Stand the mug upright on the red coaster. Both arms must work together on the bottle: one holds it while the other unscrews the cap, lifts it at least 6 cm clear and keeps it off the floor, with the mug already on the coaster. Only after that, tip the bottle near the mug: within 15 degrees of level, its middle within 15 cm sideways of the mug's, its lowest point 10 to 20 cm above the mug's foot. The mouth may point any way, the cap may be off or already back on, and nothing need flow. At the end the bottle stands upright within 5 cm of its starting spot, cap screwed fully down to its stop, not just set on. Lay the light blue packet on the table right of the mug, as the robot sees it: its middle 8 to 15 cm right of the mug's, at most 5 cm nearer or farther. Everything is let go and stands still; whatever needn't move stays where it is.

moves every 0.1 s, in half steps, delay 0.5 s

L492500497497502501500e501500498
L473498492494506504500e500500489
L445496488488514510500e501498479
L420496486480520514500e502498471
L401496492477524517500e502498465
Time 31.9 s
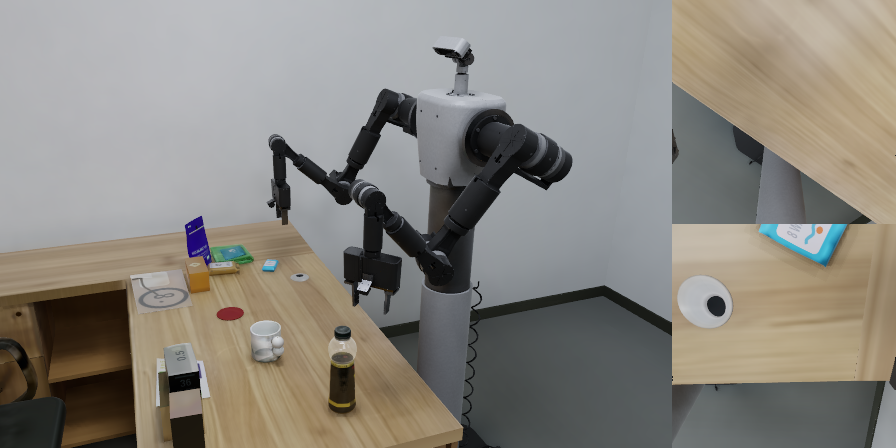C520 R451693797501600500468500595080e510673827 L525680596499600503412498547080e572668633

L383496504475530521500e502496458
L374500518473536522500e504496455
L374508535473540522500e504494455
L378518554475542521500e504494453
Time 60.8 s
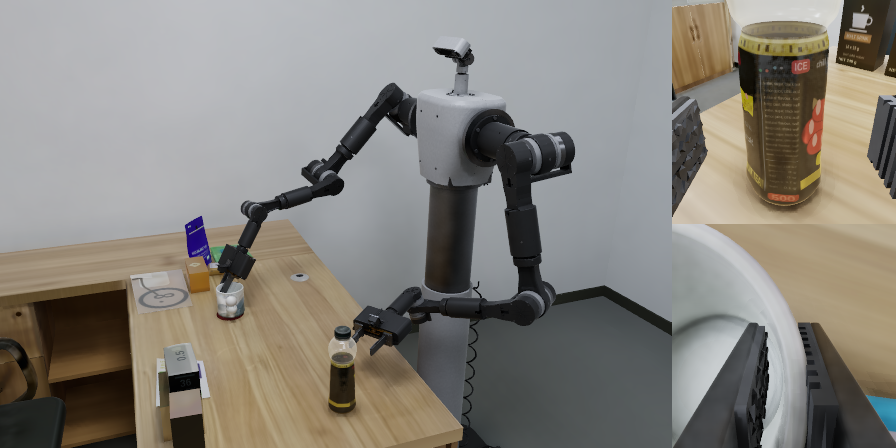C520 R406725710456583466437499578010e498654796 L519710597444514418417499556059e630687610

hold
hold
hold
R511460510
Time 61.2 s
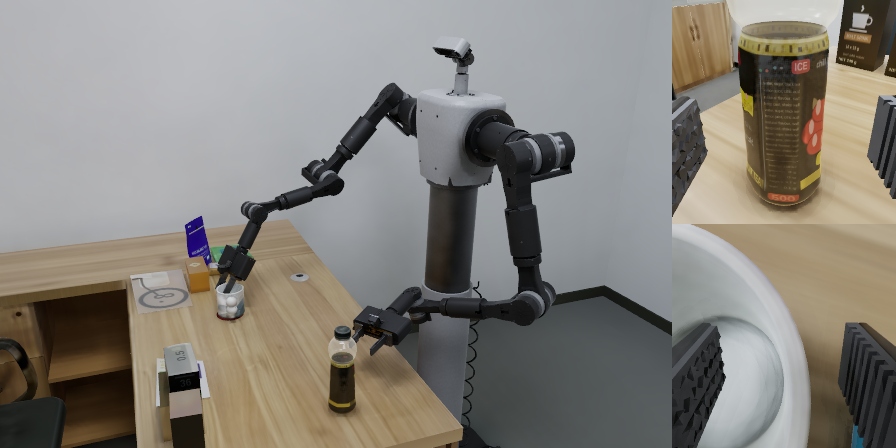C520 R406725710456583465437499578043e498654796 L519710597444514418417499556059e630687610

R523420519
R528408527499498502514
R533412531499498504514
R536418536499500502505
R536420535
R536416535
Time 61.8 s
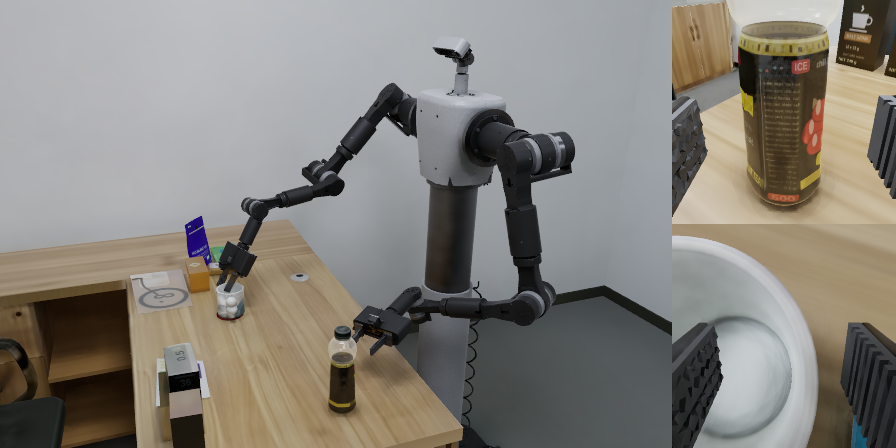C520 R407719710457583465437500578044e498655799 L519710597444514418417499556059e630687610

R536416535
R536414535
R536414535
R536412535
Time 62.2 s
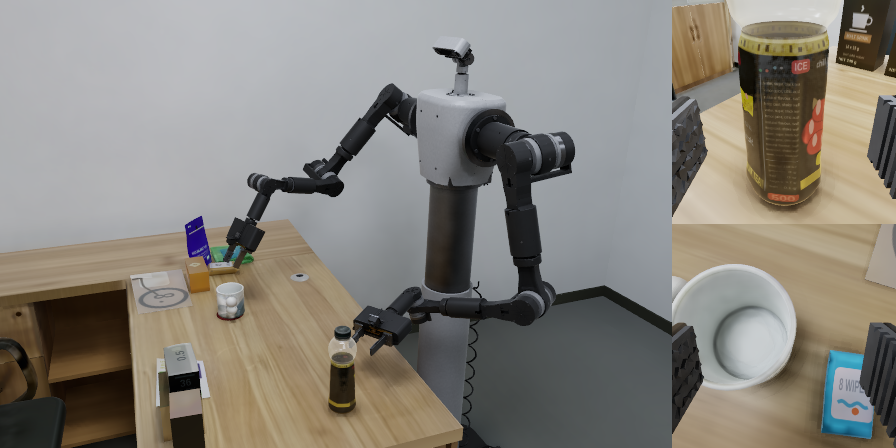C520 R415700716456583464437500578058e498659809 L519710597444514418417499556059e630687610

R534412534
R517450519
R502484505
hold
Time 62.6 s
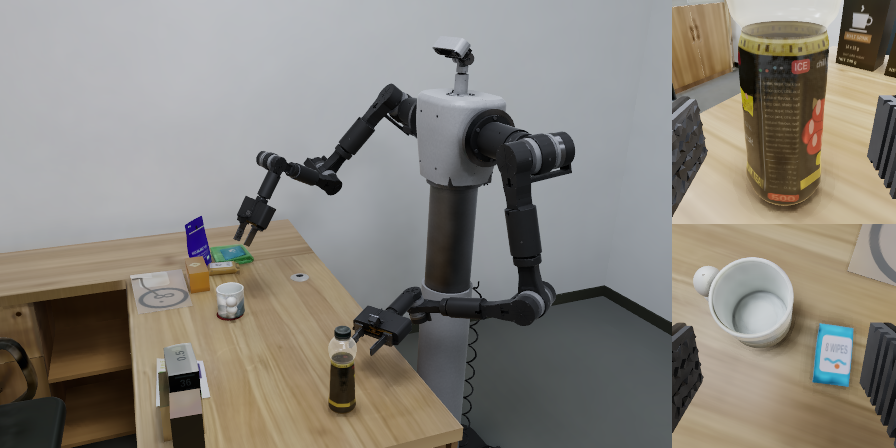C520 R424683723457583464437500577058e496659816 L519710597444514418417499556059e630687610

hold
hold
L493502489500500500521
L489502479500498500521
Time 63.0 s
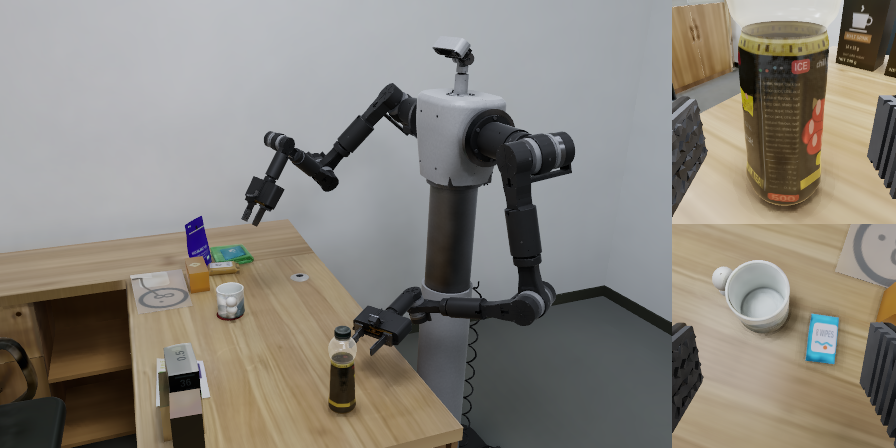C520 R429669728456582464437500577058e493656819 L519710597444514418417499556059e630687610

L486502474498498499507
L484502473e499500502
L486502474e503500503
L491504473
L487504476
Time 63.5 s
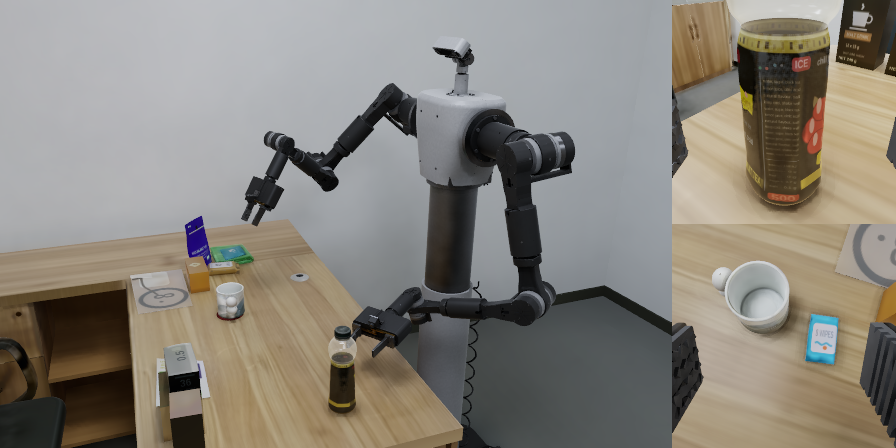C520 R429669728456582464437500577058e493656819 L518711596444514418417499556077e630687610

L491502484
L491500484
L487502478
L484502475
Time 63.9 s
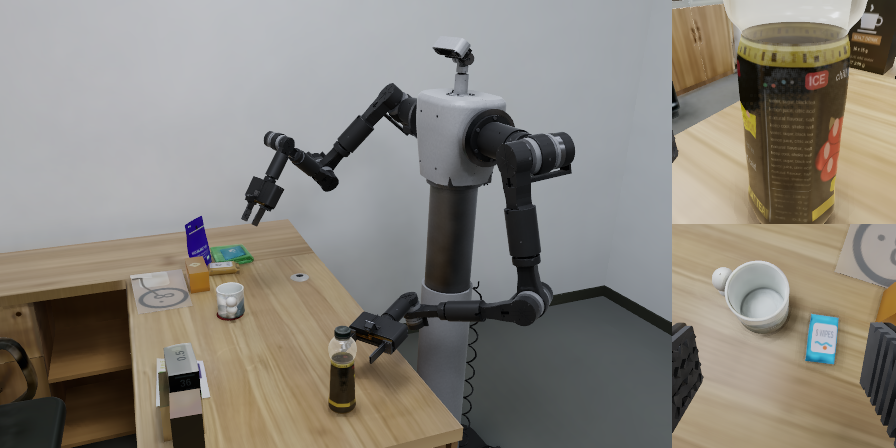C520 R429669728456582464437500577058e493656819 L515712590445514418417500556080e630687609

L484502475
L491500484
L491500484
L486504480
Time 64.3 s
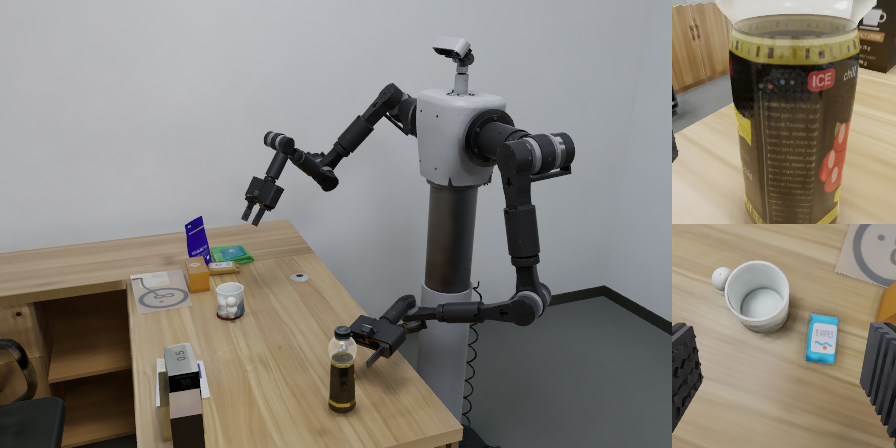C520 R429669728456582464437500577058e493656819 L513713587445514418417500556080e628686608

L484502475
L484502475
L489500483
L492500486
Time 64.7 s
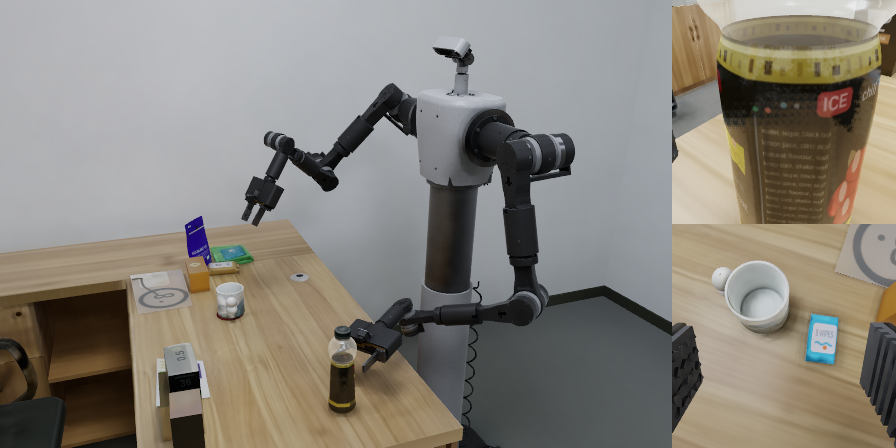C520 R429669728456582464437500577058e493656819 L511713583445514418417500556080e626685606

L490502486
L493500489500500500460
L498500495500500500460
L501500498500500500460
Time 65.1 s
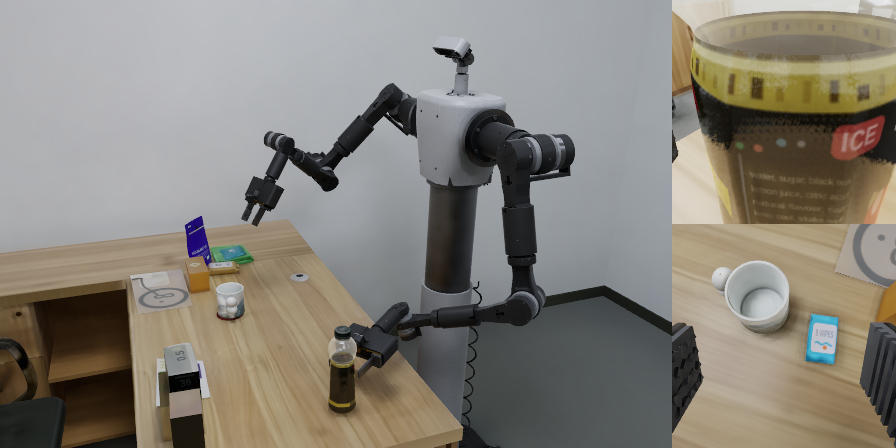C520 R429669728456582464437500577058e493656819 L508714578444514418417500556080e624684604

L500500500500500500460
L500500500500500500460
hold
hold
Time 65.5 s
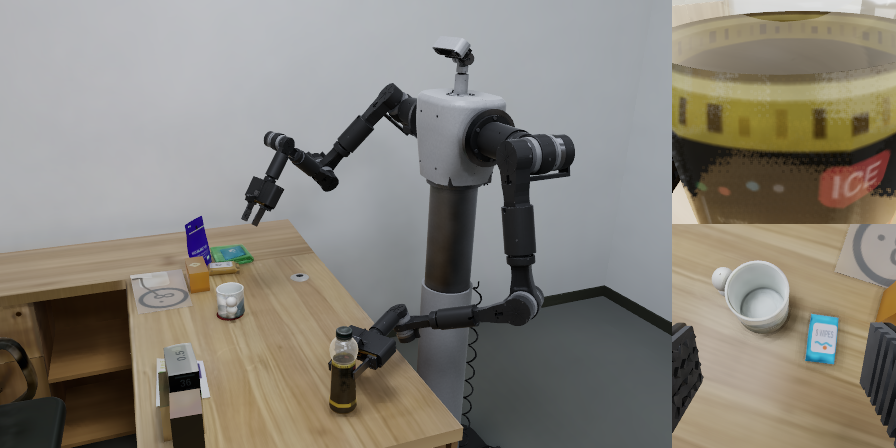C520 R429669728456582464437500577058e493656819 L506714576444514418417500556067e623684603

L502476511
L504452525
L504444529
L504444531
L502466518
L499494504
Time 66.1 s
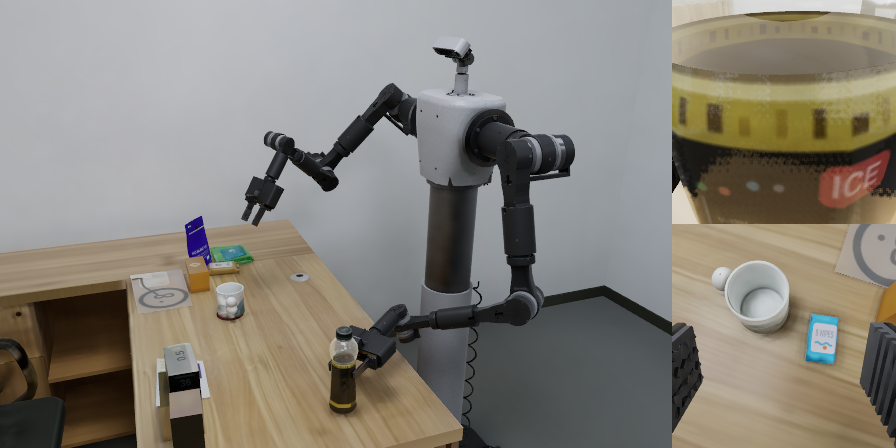C520 R429669728456582464437500577058e493656819 L506714576445514418417501556067e623684603

hold
hold
hold
hold
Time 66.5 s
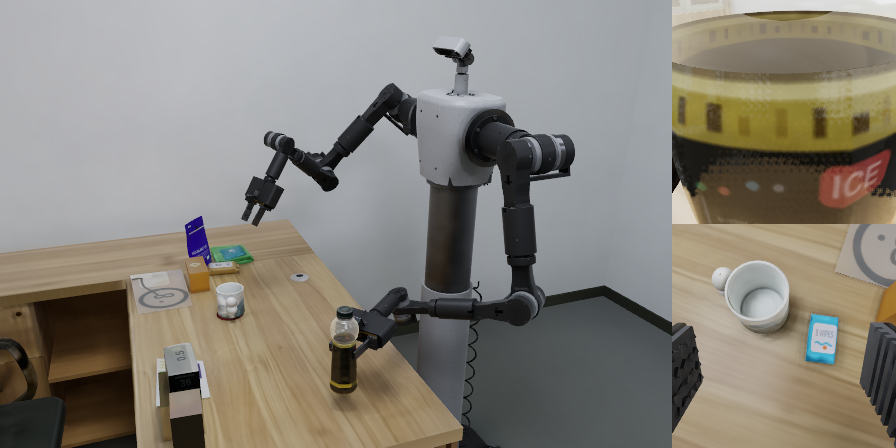C520 R429669728456582464437500577058e493656819 L507702581445513418417500556067e624684604

L495500509500502500490e501502504
L479502529501510503490e499506515
L459506555501520503490e500510528
L442510583501528503490e500514540
L430512611501536503490e499516551
L425514636501542503490e499518561
L428514657501546503490e499518568
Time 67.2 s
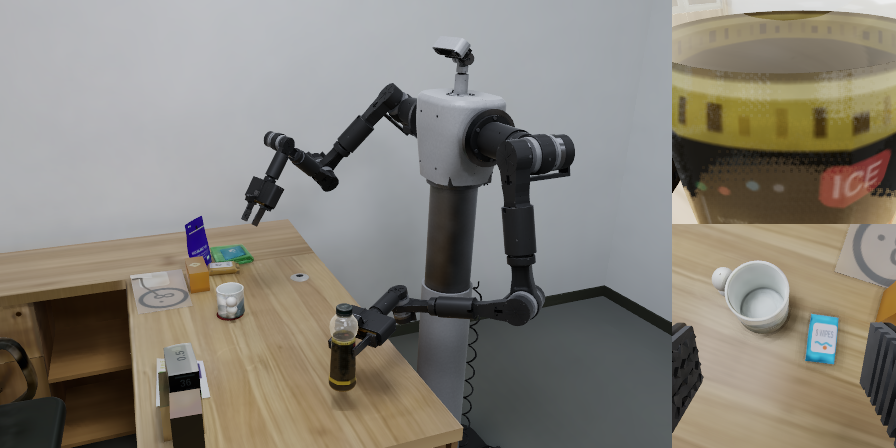C520 R429669728456582464437500577058e493656819 L505701583443513419418500558067e624685605

L434514670501548503490e500516570
L442514683500550500490e498514576
L455514688501548498490e498510576
L468514682501546498490e497508571
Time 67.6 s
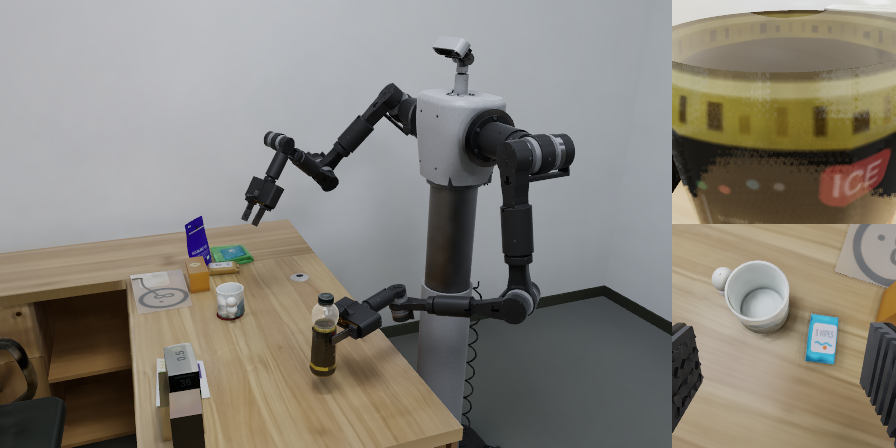C520 R429669728456582464437500577058e493656819 L491703603424512436435498576067e624687613

L477514673499544497490e499504568
L489514652499538496490e498502559
L497512625499530496490e499500549
L500508594499522497490e500500536
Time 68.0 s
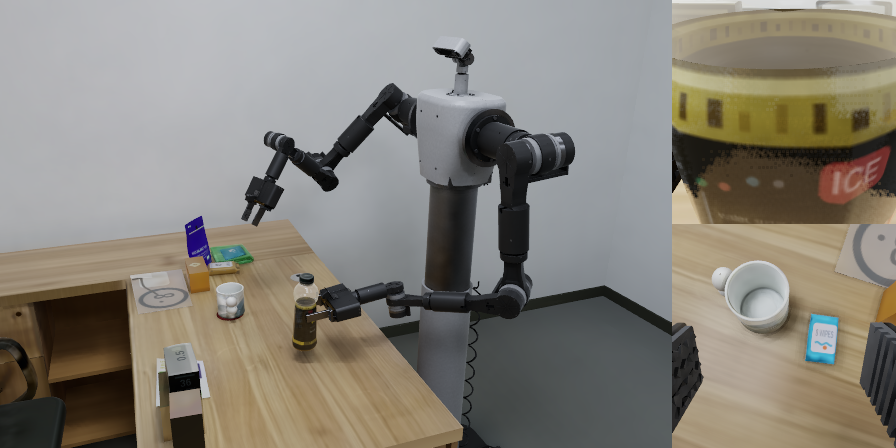C520 R429669728456582464437500577058e493656819 L478705641406511468468498595067e624690628

L502504552500512500490e499500521
L501502520e501500509
hold
hold
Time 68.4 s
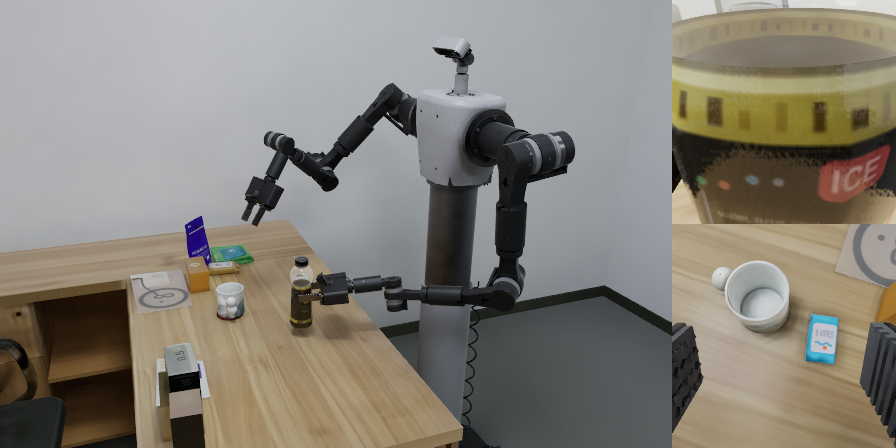C520 R429669728456582464437500577058e493656819 L474708676401513499499500600067e623691640

hold
hold
L500502500
L500504500
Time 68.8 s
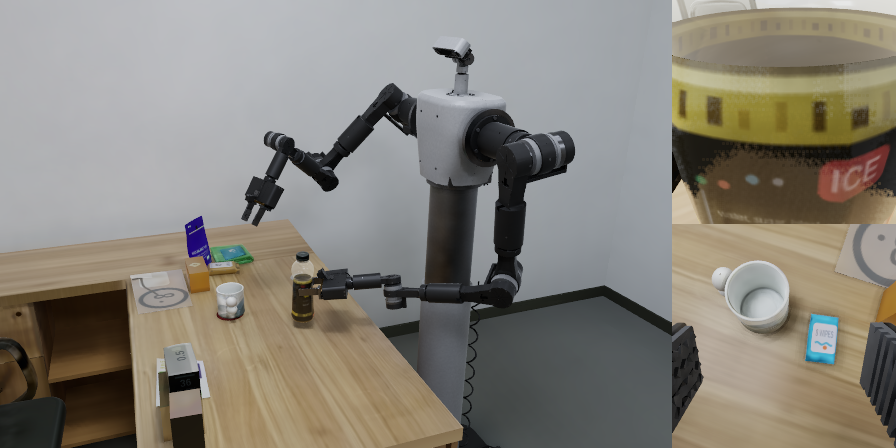C520 R429669728456582464437500577058e493656819 L474709686401513507507500600067e623691644

L500506500
L500504500
L500504500
L500506500e489500479
L500506500e487500476
hold
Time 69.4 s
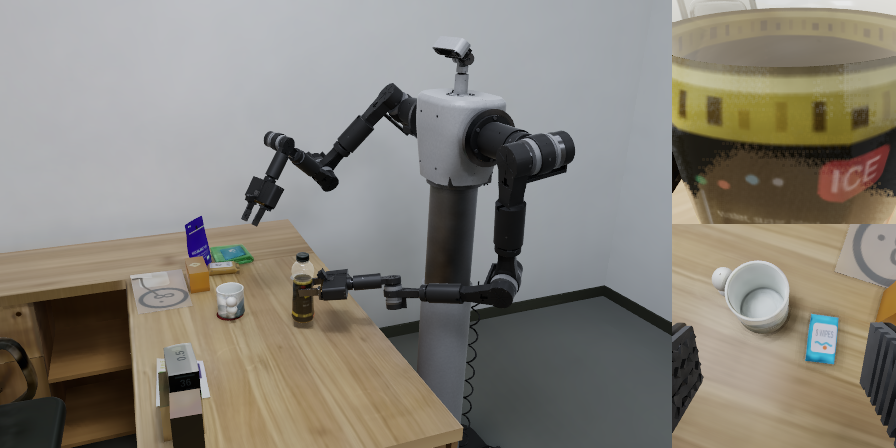C520 R429669728456582464437500577058e493656819 L474710686401513507507500600067e623691644

hold
L500502500
L500504500
L500506500e491498484
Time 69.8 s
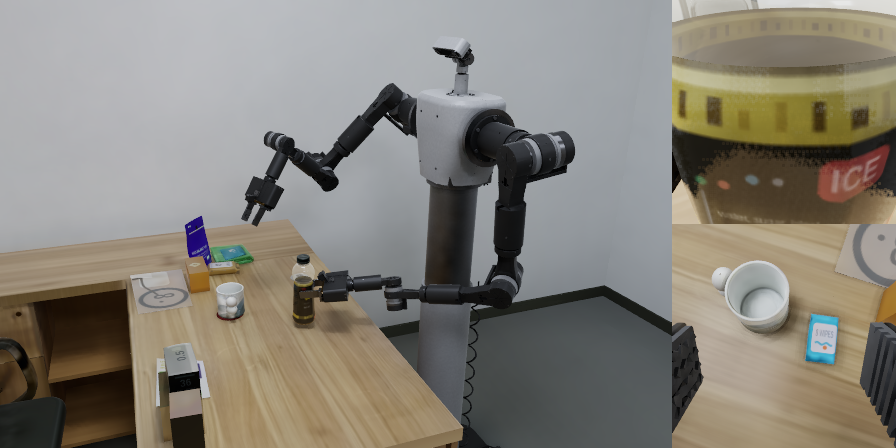C520 R429669728456582464437500577058e493656819 L475712686401514507507499600067e622691643

L500506500e489498483
L500504500
L498504499
hold
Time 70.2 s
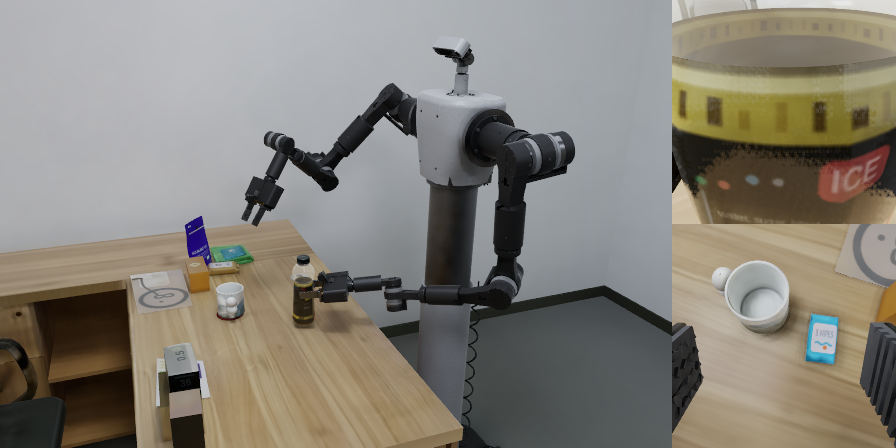C520 R429669728456582464437500577058e493656819 L475712686401514507507499600067e622691641

L500504500
L500506500
L500506500
L500504500
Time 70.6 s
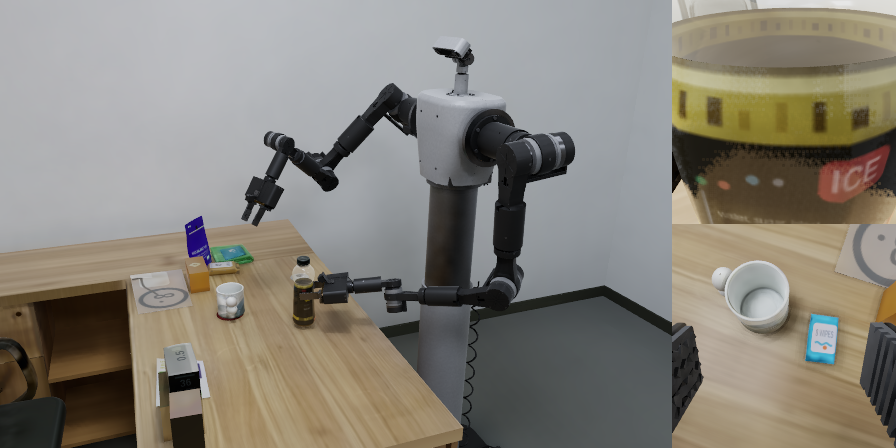C520 R429669728456582464437500577058e493656819 L474713686401514507507499600067e620691639

L500504500
L500504500e493498485
L500506500e491498484
hold
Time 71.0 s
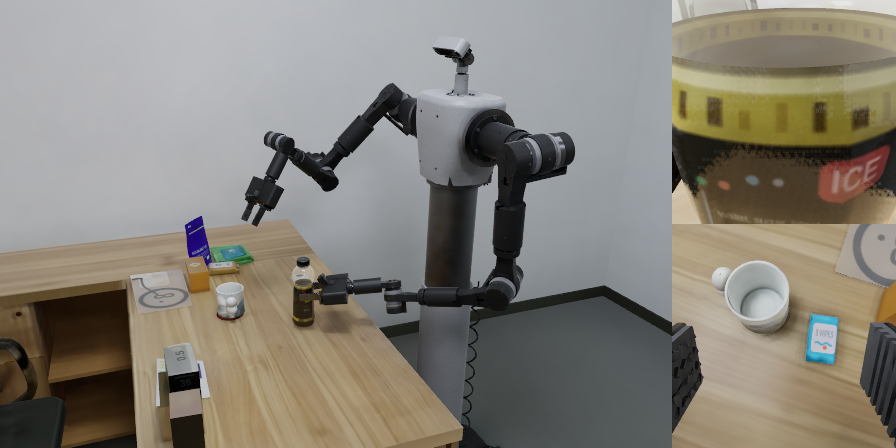C520 R429669728456582464437500577058e493656819 L474714686401514507507499600067e620691639

L500500500
hold
hold
hold
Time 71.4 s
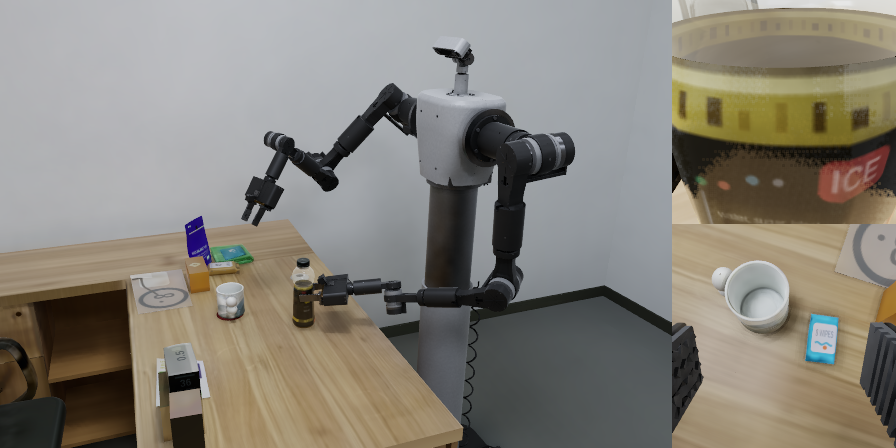C520 R429669728456582464437500577058e493656819 L474715686401514507507500600067e619690638

R503502492501500498500e500498489
R511514470503502491500e499492461
R527524437506504479500e500482425
R551528408508502471500e502470394
R572526390514500469500e509460376
R598522378519498466500e519448360
R619512379522494468500e528438359
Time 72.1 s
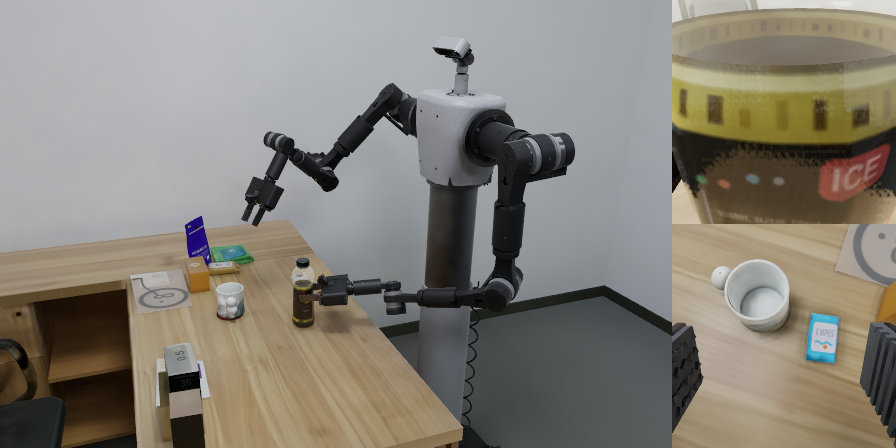C520 R430671727457583465437500578058e493656817 L474715686401513507507500600067e618690637

R633502391525492471500e536432366
R631494409525492477500e541434383
R620490429523490483500e542440402
R597486450519492488500e537450426
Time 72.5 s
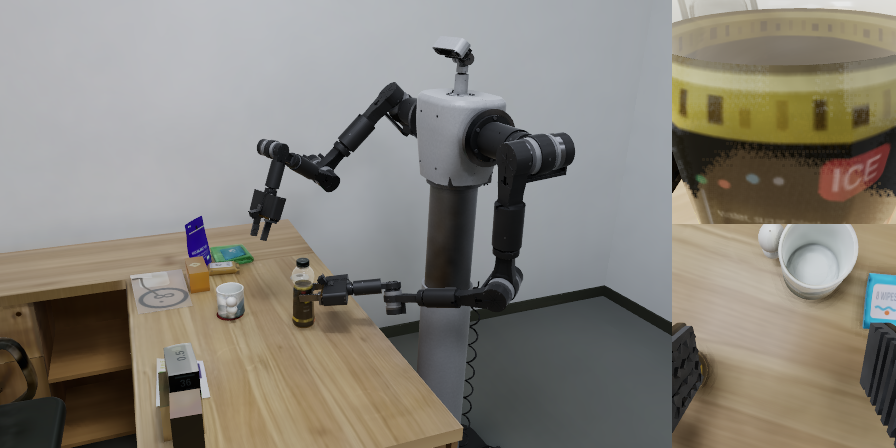C520 R441678710476594475440506580058e495650796 L474715686401513507507500600067e618690637

R560488471511496493500e525468456
R524494487e511486483
R506498496
hold
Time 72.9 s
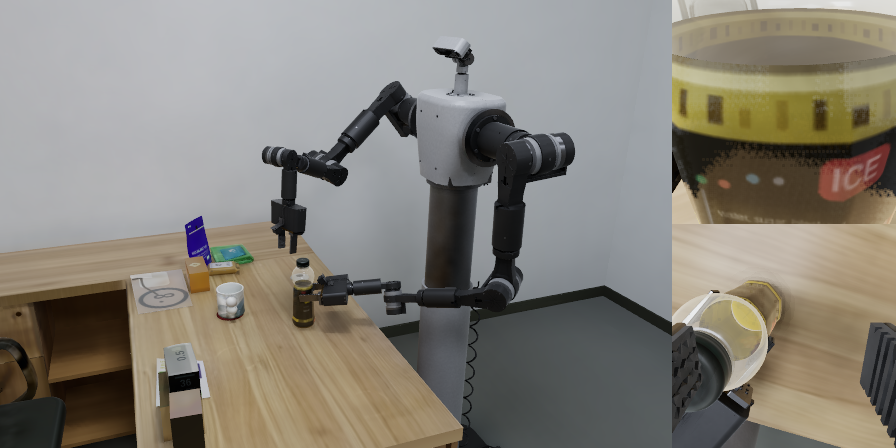C520 R467680691496600493438503578058e501637771 L474715686401513507507500600067e618690637

hold
hold
R497522501e501508503
R493562502e507522509
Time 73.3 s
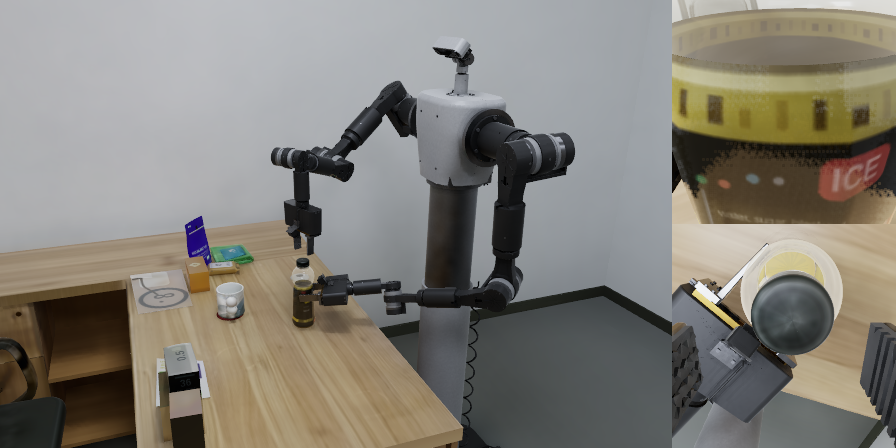C520 R478678686501600500436501577058e506632762 L474715686401513507507500600067e618690637

R494570504e507526509
R500542506e504514506
R501512503
hold
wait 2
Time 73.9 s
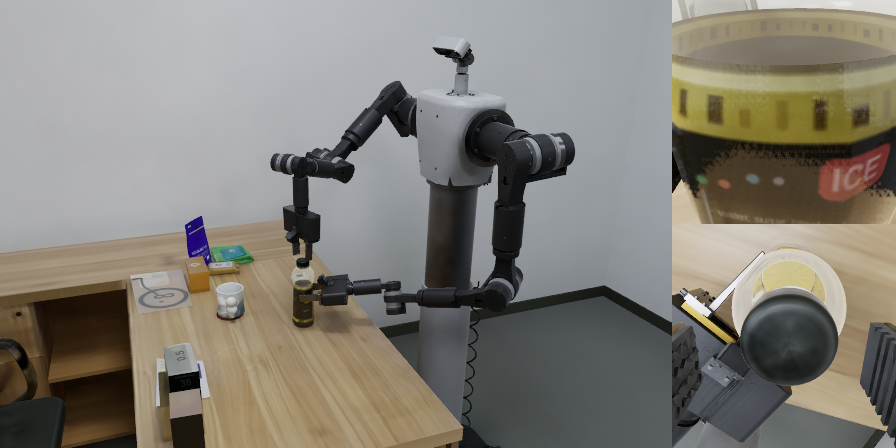C520 R477685685500600500436500577058e506633763 L474715686401513507507500600067e618690637

hold
R498502499
R498502499500500500460
R500500500500500500460
R500500500500500500460
R500502500500500500461
R500500500500500500461
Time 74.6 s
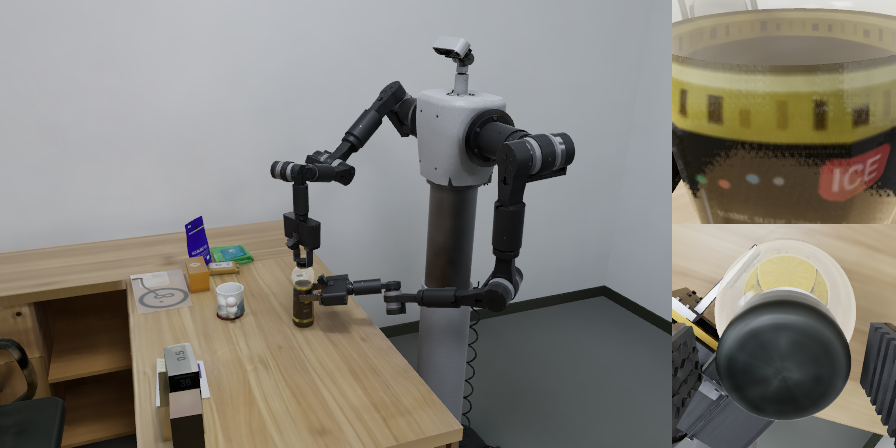C520 R477689686501600500436500577058e507635764 L474715686401513507507500600067e618690637

R500500500500500500461
hold
hold
R500500500500454500490
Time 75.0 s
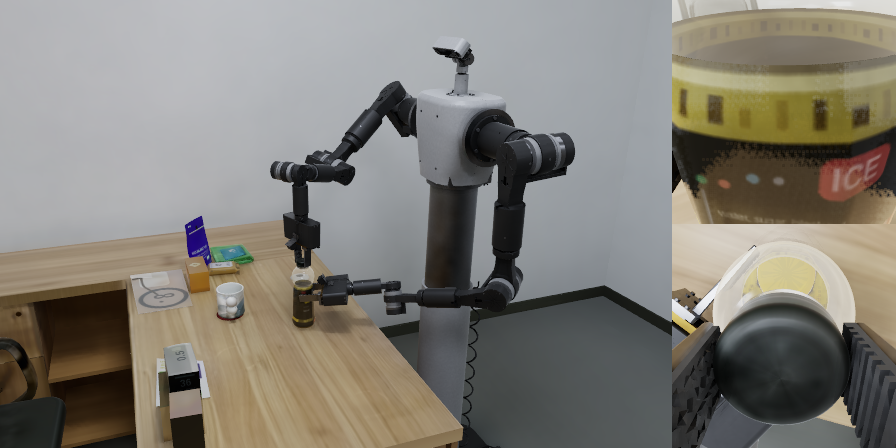C520 R477689686501600500436500577040e507635764 L474715686401513507507500600067e618690637

R500500500500408500490
R497500501501398503490e466472517
R495500502501400503490e467470516
R492498505501426503490
R495496502499458502490
R498496499500464500490
R497498501502462501490
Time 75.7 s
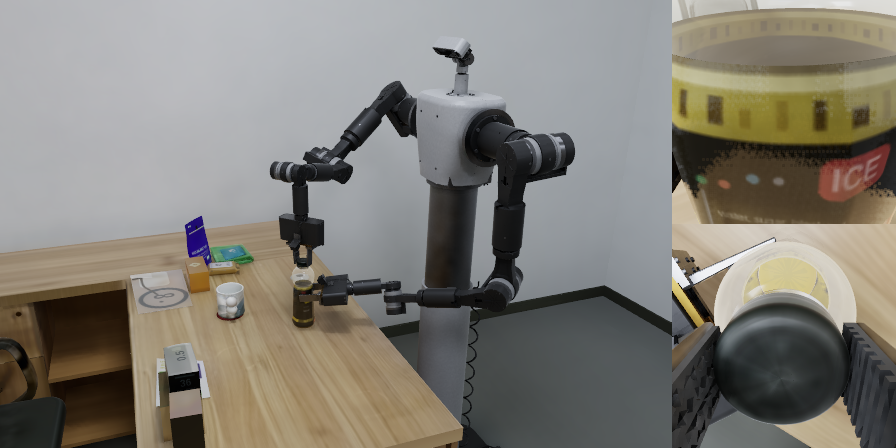C520 R477689686501600500409501541040e504633765 L474715686401513507507499600067e618690637

R497498501500464500490
R498498499500464500490
R498498499499464502490
R500496500499462502490e487484506
